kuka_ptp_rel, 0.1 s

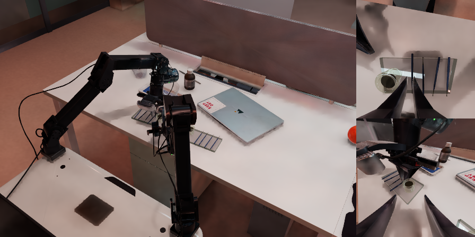R joints 39 118 42 60 -9 -3, 358 29 48, 63 72 -28, 75 -66 0, 58. L joints -21 144 130 -87 8 150, 394 110 23, -26 -5 -96, -13 99 -2, 13. Camera -508 -617 940, 65 43 -63, 56 -83 0

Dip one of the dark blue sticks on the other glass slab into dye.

R: GRIP(58.2)
L: PTP_REL {A1 -0.13, A2 -0.41, A3 1.49, A4 -1.56, A5 -0.52, A6 0.00}
L: GRIP(13.7)
